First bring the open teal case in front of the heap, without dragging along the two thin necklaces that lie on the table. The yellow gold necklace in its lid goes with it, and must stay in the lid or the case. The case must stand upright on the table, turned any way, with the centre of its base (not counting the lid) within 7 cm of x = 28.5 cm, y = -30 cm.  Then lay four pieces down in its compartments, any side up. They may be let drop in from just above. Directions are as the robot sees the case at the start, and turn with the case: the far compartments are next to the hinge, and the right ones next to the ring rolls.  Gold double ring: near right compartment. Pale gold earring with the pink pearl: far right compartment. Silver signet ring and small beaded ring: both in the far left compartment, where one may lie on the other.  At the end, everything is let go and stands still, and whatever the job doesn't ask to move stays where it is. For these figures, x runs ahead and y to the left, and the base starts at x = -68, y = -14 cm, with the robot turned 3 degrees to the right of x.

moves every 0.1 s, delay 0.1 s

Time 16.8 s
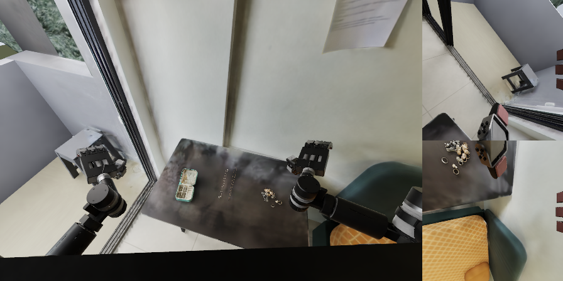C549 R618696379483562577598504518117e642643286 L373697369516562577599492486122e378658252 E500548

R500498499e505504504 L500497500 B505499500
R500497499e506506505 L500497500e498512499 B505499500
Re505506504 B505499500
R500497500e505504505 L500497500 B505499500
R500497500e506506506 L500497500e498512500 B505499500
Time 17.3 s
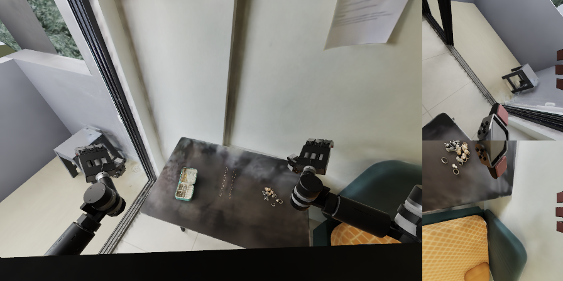C547 R619687385483562577598504519117e645636294 L374688375516562577599492486122e379653257 E500548

Re505506504 B505499500
R500498499e505504504 L500497499 B505499500
R500497500e506505506 L500496500e498512501 B505499500
Re505506505 B505499500
R500497499e505504505 L500496500 B505499500
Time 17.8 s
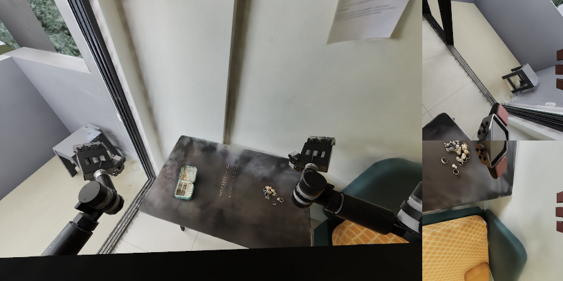C547 R622682382484562577598504517117e647633291 L377683375518562577598491484122e379652257 E500549

R500497499e506506506 L500496499e498513501 B505499500
Re505506505 L500499500 B505499500
R500497500e505504505 L500497500 B505499500
R500496500e506505507 L500497500e499513502 B505499500
Re505505505 B505499500
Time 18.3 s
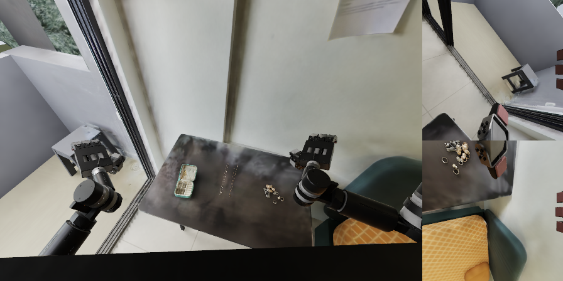C547 R619680380483562577598504518117e646634292 L373682371516562577599492486122e377654253 E500549

R500497499e504504505 L499496500 B505499500
R500497499e506505507 L500496500e498513502 B505499500
Re504506506 B505499500
R500497500e504504506 L500496500 B505499500
R500497500e504504506 L500497500 B505499500
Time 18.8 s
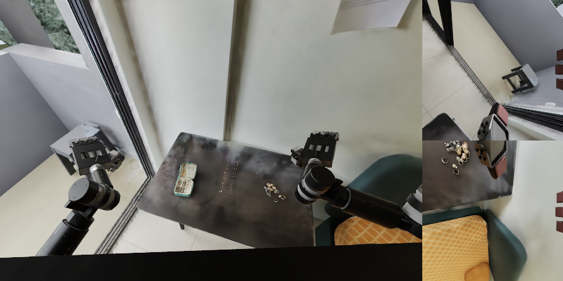C546 R617674384482562577598504519117e647630298 L372676373516562577599492486122e376652256 E500549

R500496499e505503506 L500496499 B505499500
R500497500e505505508 L500496500e499514503 B505499500
Re504506506 L500499500 B505499500
R500497500e504503505 L500497500 B505499500
R500496499e505503507 L500496500 B505499500
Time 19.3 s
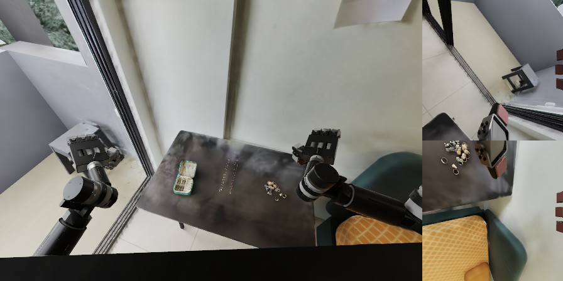C547 R621671383482562577598504519117e652628298 L376672371516562577599492487122e380653254 E500549

R500496499e504503507 L500496500e500511503 B505499500
B505499500
R500497500 L500496499 B505499500
R500496500 L500496500 B505499500
R500497500 L500497500 B505499500
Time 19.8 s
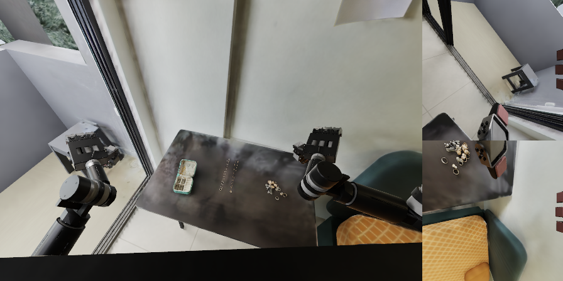C547 R618666383482562577598504519117e650625299 L373667372516562577599492486122e377650256 E500549

B505499500
B505499500
B505499500
B505499500
B505499500
R495500499499501502500 L502501500499499498495 B505499500
R490501498499502504500 L504502499498498497495 B505499500
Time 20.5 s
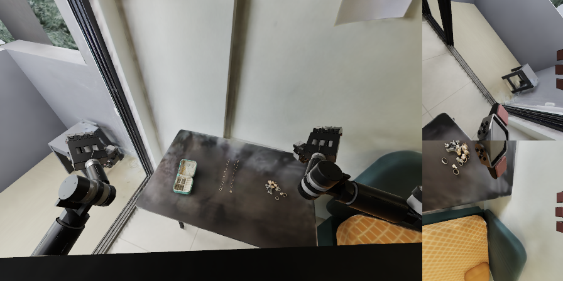C547 R618665383482562577598505519117e649625300 L373666372516562577599491487119e377650256 E500548

R487501498499503506500e485515493 L506501499498498496500 B505499500
R486501498499504506500e483519490 L507501500498498495500 B505499500
R486503497499504507500 L507501500498498495500 B505499500
R485502498498503506500 L507501499498498495500 B505499500
R489502499498502505500e484513492 L506501500499498496500 B505499500
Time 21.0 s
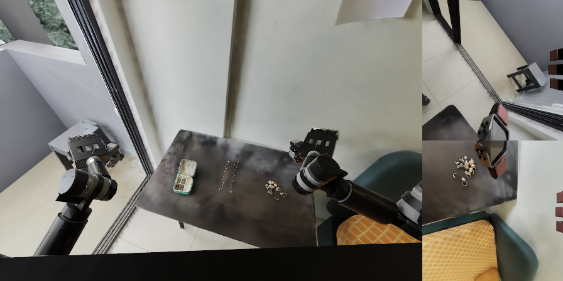C547 R612665381481562576598515512117e642630298 L376667371518564575598483491117e381650259 E500548

R489501499499502505500e482517488 L505501500499498496500 B505499500
R487504496499504506500 L506502499498498496500 B505499500
R485502497499504506500 L507502499498497495500 B505499500
R485501498498503506500 L507501500498497495500 B505499500
R486501498498503506500e483507497 L507501500498498495500 B505499500
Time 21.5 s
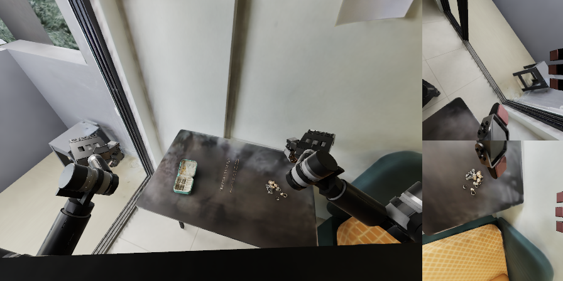C547 R605666380479562575597525506117e634634296 L380667371520564574597474496117e385649262 E500548

R491501499499502504500e487508495 L505501500498499497500 B505499500
R490503498499502505500 L504501500498498497500 B505499500
R487501498499503506500 L506501500498498496500 B505499500
R486501498499503506500 L507501499498498495500 B505499500
R486501498499503506500 L507501499498498495500 B505499500
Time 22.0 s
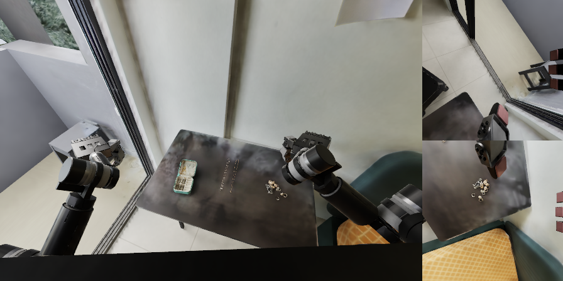C547 R599667379476562575594535501117e628635296 L383668371522565573594467501117e389648265 E500548

R486502498499504506500 L507501500498498495500 B505499500
R490501499499502504500 L504501500499498497500 B505499500
R490501499499502504500 L504501500499498497500 B505499500
R488501499499503505500 L506502499498498496500 B505499500
R486501498498503506500 L507501499498498495500 B505499500
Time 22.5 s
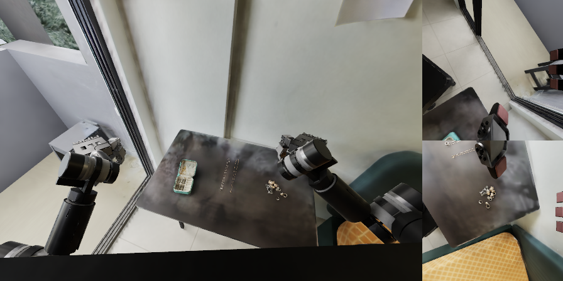C547 R593667378475562575590543495117e622635297 L385669371525565572591460505117e392647267 E500548

R486501498498503506500e484503499 L507501500498498495500 B505499500
R486501498499503506500e484503498 L507502500498497495500 B505499500
R490502498499502504500 L504501500498498497500 B505499500
R490501499499503504500 L504501500498499497500 B505499500
R487501498499503506500 L506501499498498496500 B505499500
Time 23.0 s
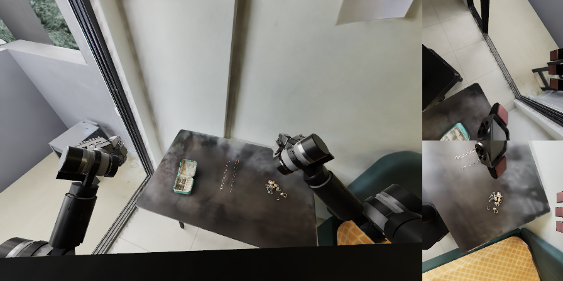C547 R586668377473561574585552489117e616636297 L388669370527566570588453510117e395645270 E500548

R486501498498503506500 L507501499498497496500 B505499500
R487502498498504506500 L507501500498498495500 B505499500
R486501498499503506500 L507501500498498495500 B505499500
R490501499499502504500 L504501499499498497500 B505499500
R490501499499502504500 L504501499499498497500 B505499500
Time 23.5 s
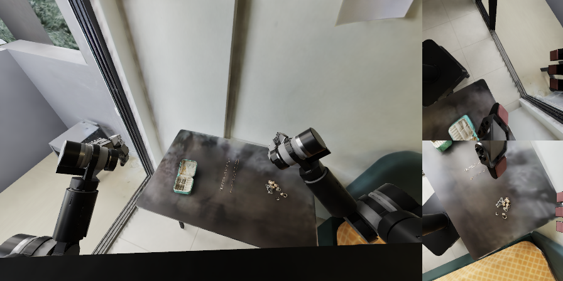C547 R580668375471561574578560482117e610635298 L392670370530566569583446516117e398643273 E500548

R488501498499503505500 L506502499498498496500 B505499500
R486501498499503506500e486501497 L507501500498498495500 B505499500
R486501498499503506500e486501497 L507501500498498495500 B505499500
R486502497498504506500 L506502500498498495500 B505499500
R491502498499502504500 L504501500498498497500 B505499500
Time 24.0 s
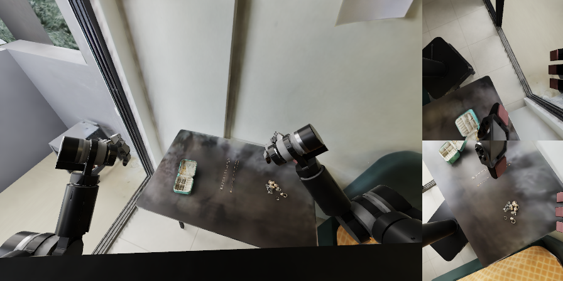C547 R573669374469560574571567476117e605635297 L395670370532565569577440520117e400642275 E500548

R490501499499502504500 L504501499498498497500 B505499500
R487501498498503506500 L506501499498498496500 B505499500
R486501498498503506500 L507501500498498495500 B505499500
R486502498499503506500 L507501500498498495500 B505499500
R486501498499503506500 L507502499498498495500 B505499500
